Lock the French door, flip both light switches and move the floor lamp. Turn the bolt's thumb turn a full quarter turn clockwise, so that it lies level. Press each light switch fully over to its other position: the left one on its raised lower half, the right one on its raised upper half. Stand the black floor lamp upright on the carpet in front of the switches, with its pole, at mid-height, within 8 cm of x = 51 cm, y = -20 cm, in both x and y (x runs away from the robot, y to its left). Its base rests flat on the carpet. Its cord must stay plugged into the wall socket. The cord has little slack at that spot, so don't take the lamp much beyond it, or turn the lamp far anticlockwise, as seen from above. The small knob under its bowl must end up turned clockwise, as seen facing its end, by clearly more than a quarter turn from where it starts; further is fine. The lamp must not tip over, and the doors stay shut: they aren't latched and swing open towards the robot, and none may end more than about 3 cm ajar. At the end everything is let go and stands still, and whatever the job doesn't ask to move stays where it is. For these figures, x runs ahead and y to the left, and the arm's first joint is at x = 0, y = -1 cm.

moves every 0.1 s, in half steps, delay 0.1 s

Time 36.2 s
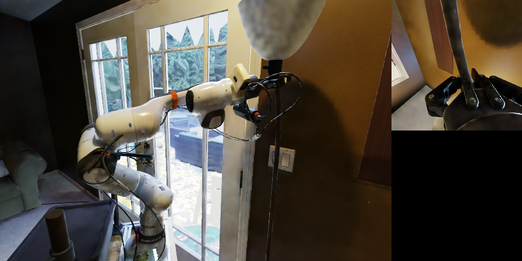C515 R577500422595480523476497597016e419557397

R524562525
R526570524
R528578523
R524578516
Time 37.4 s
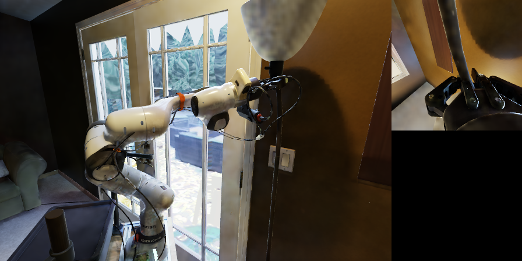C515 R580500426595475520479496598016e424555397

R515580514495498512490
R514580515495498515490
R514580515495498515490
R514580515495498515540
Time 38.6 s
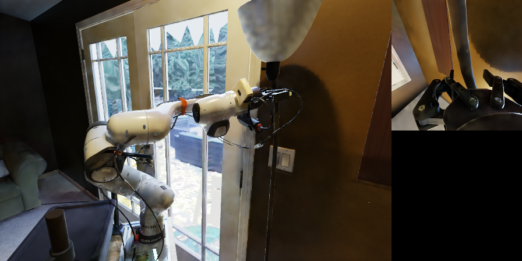C515 R582510427596479520479494598069e424556396

R498496508
R497494507
R497494507
R498494504
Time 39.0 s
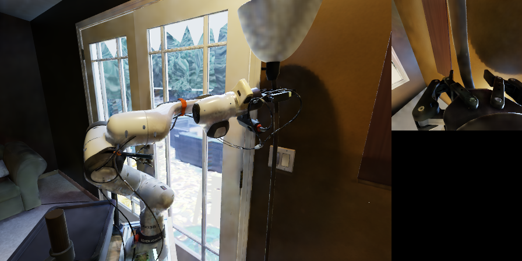C515 R582511428596480520478497598071e423556396

R498496501
hold
hold
R482498497498494504500
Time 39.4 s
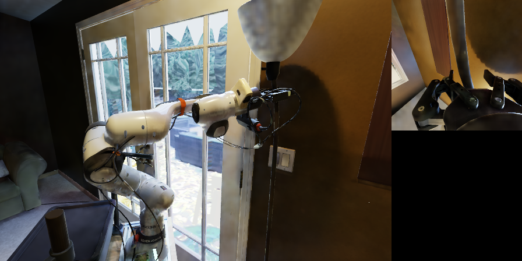C515 R582510428596480521478497597071e423556396

R461498493496486505500
R440498489494480506500
R425498484494478506500
R419500485494476506500
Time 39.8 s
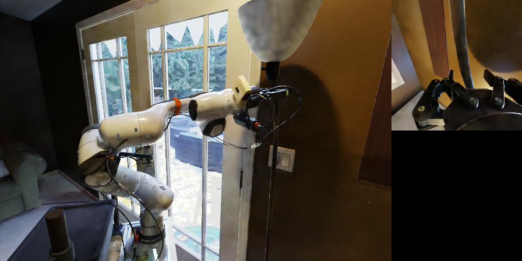C515 R578510427595484527472498596071e418560394

R418506491493474509500
R423502492492470510500
R428496492490466511500
R448476487490462511500
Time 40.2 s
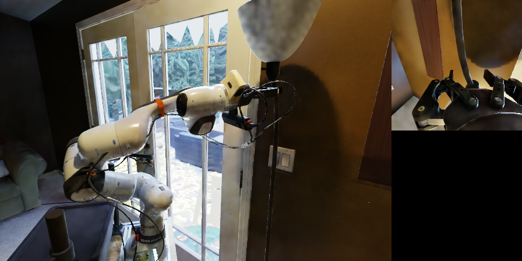C515 R566510425591491540460501592071e410568390

R467458480491460512500
R490444476489458513500
R508432479489456513500
R522444487493468509500
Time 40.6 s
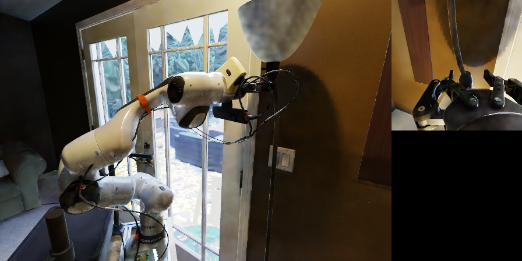C515 R557506422582501558442502582071e409574385

R531458493498482504500
R536476502498492501500
R532488507
R529492506
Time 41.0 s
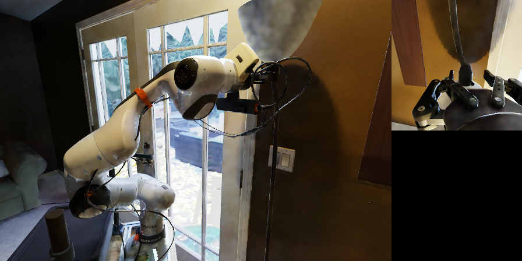C515 R557501421574503567433502574071e416574381

R527494503
R524494502
R517496501
R510496501
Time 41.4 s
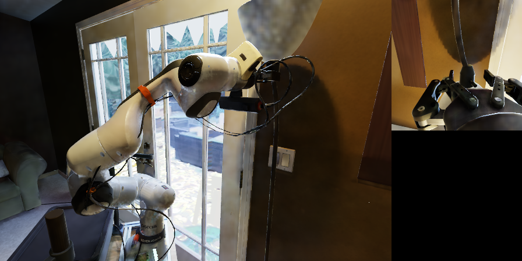C515 R560501421575505566433503575071e418572382

R502496499
hold
R496500498
hold
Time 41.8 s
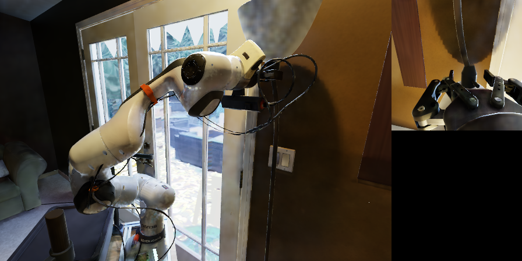C515 R561500421575505566433503575071e419571382

hold
R496502500
R496502500
R496502500
R496502500
R496502500
R497502502
R497502502
R498502504
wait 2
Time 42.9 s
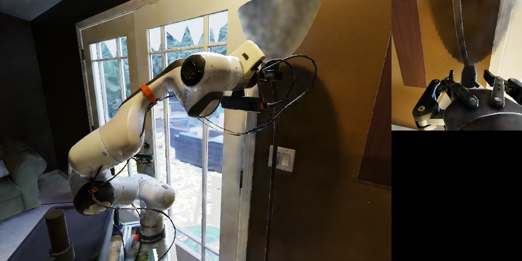C515 R561500421574504567433503574071e419572382

hold
hold
hold
R497488507503510498500
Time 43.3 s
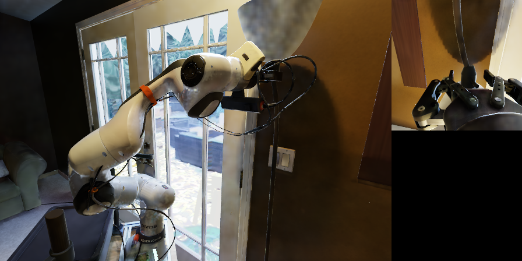C515 R561500421574504567433503574071e419572382

R496478514505520497500
R493472520508528498500
R493474523509532499500
R497476523511536503500
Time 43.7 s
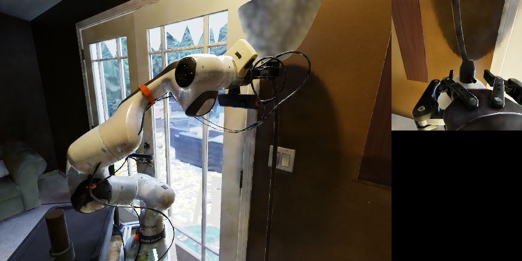C515 R559496423579499561439504579071e416571384

R505478520509536504500
R510488513508528505500
R515496505506518506500
R517500497506510506500
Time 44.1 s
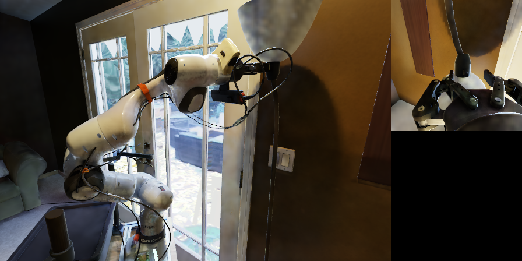C515 R557492427587496549451503587071e409567391

R515500494506506506500
R511498496505504504500
R510498494505504504500
R510498497503502505500
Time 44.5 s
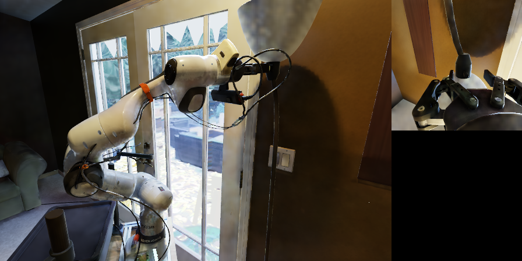C515 R558493427588496547453501588071e409566393

R510498497
R507498496
R504496495
R501496497
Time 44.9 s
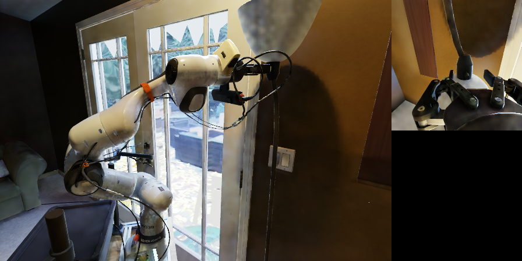C515 R559493427589496546454499589071e409565394

hold
hold
hold
hold
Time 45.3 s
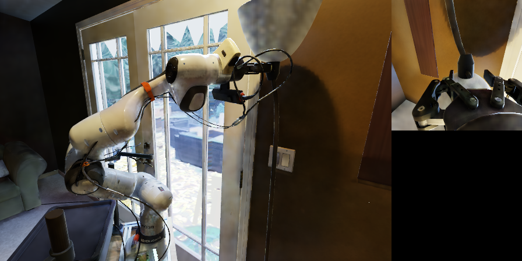C515 R559492426589496546454499589071e409565394

hold
hold
hold
hold
hold
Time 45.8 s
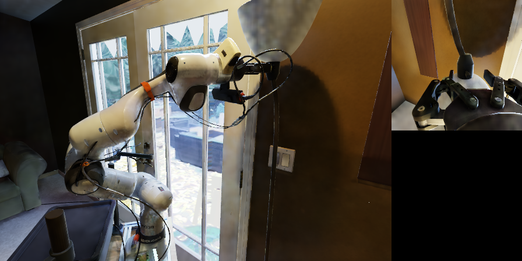C515 R559492426589497546454499589071e409565394

R498502497497502499460
R499504494497502499460
R500504496497502499460
R500504496497502499460
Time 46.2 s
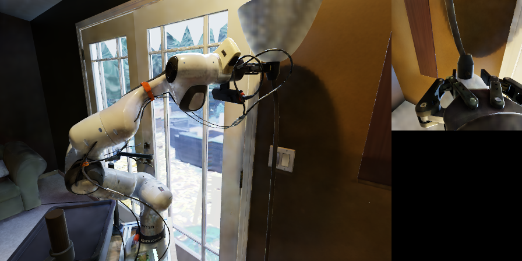C515 R559493426589497546454499589054e409565394

R499502498497502499460
R499502498499500498460
R499502498500500500470
R499502498500500500479
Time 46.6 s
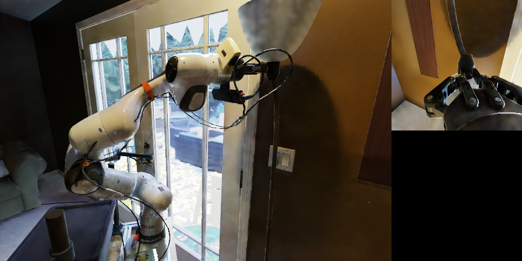C515 R559493426589497546454500589018e409565395

R497502499540500520487
R498502501580498541490
R498502501614498558490
R499502503629498568490
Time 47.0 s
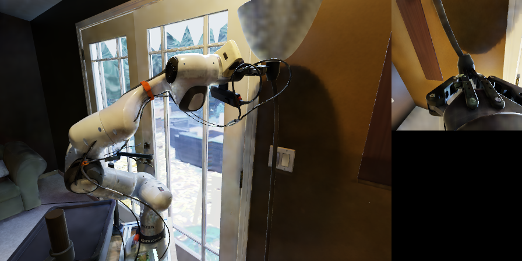C515 R559493425589497546455475586012e408564396

R500502504635498571490
R502502503637498574490
R504502502639496573490
R504502502640496575490
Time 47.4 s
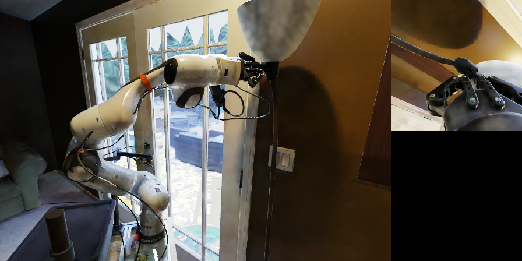C515 R558492426589497546473415546012e405560406

R505504501640496575490
R504504502642496574490
R505504501642496574490
R504504500642496574490
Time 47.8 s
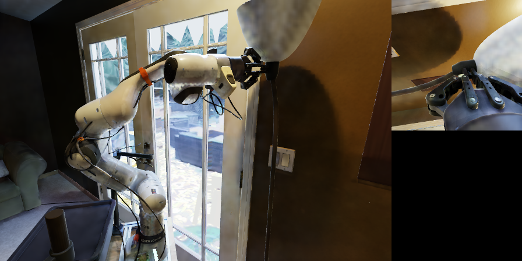C515 R558492426589497546508403478011e403556416

R504504500600498555490
R504506500559500533490
R504506500530500515490
R503506501517500509490
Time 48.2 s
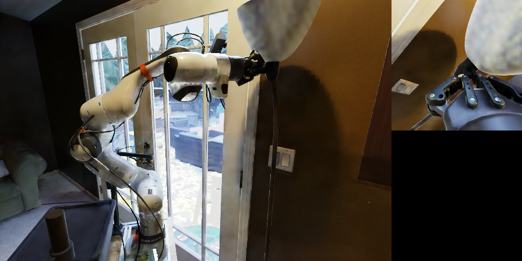C515 R559492426589498545530428437012e403553424

R501506502510498506490
R500506500509498504490
R501506502507498503490
R499506503
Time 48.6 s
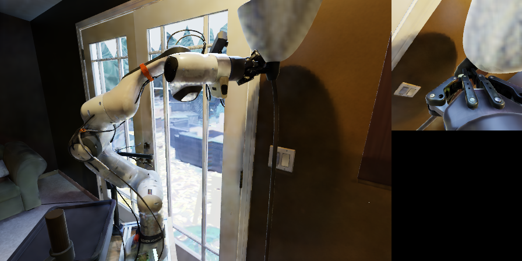C515 R559492425589497545532432434012e403553424

R499506503
R501506502
R501506502
R501506502
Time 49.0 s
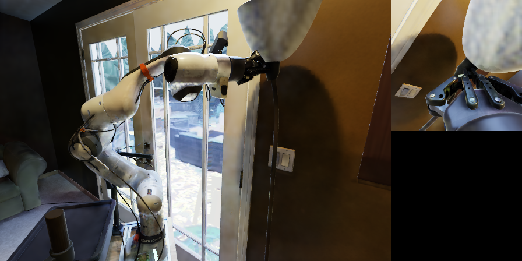C515 R559492425589497546532433433012e403553425

R501506502498500501521
R501506502498500501521
R501506502498500501520
R500498500499502498511
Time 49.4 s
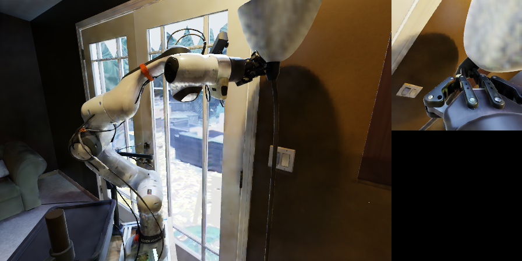C515 R559493426589498546533433433025e403553425

R498494501
R498494501
R498494501
R499494498
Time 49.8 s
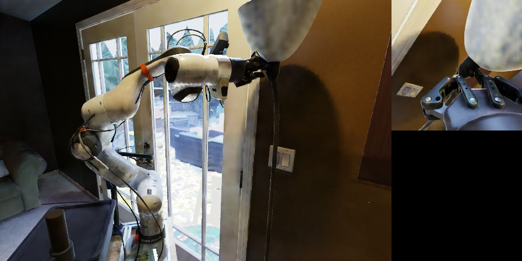C515 R559494426589499546534433433033e403553425

R498494497
R498494497
R499496498
hold
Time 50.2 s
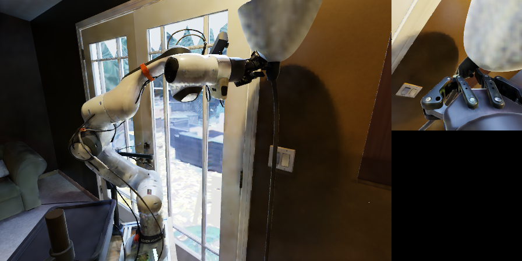C515 R559493426589498546533433433033e403553425

R444500475499498498500
R390504451497496499500
R354508482487470494500
R339514526476442491500
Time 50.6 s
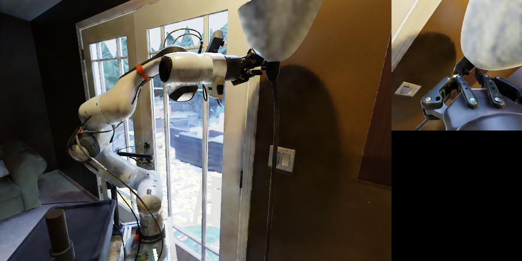C515 R553491423589497545531432434033e400555424

R357518580467418487500
R387518611462406483500
R414512625459400482500
R428506629458400481500
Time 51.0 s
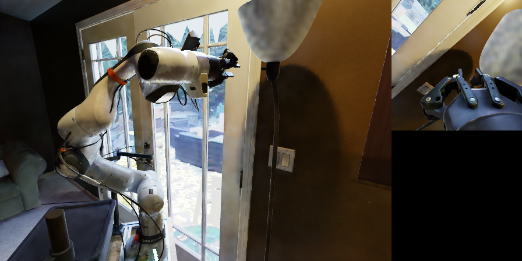C515 R531493433567501574546421459033e395563415

R426504634456400480500
R423504636453402476500
R416506645451410476500
R413510651449416472500
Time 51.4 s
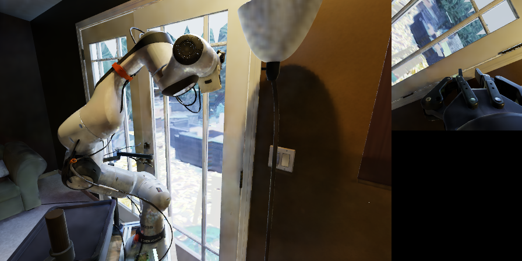C515 R517495454524514596547412501033e408562399

R410516658450426471500
R407520660454434469500
R405524661457446467500
R403528658461454465500
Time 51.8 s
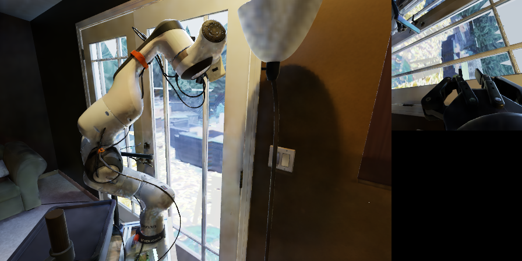C515 R502497479490533594528410535033e422556396

R402532656462462464500
R400534652467468464500
R401534651467470464500
R406532651470472465500
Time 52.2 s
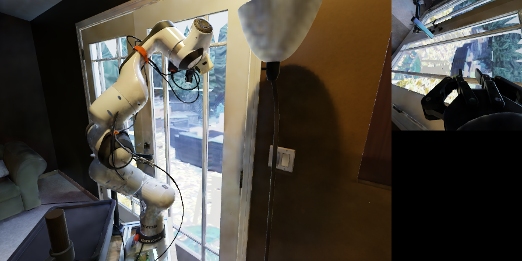C515 R484502505480551584505415553033e426551403

R411528655471472463500
R413526659474472464500
R412528661476470463500
R409530661477470465500
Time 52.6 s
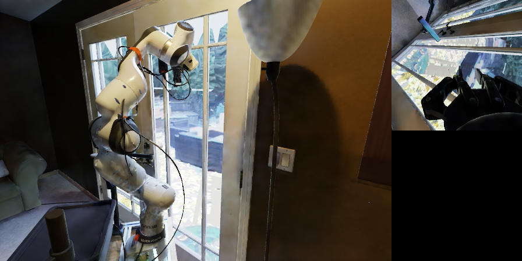C515 R467508528479566572483425564033e428546412

R407538657478470467500
R404542652477468469500
R401554647479468473500
R398560642482466473500
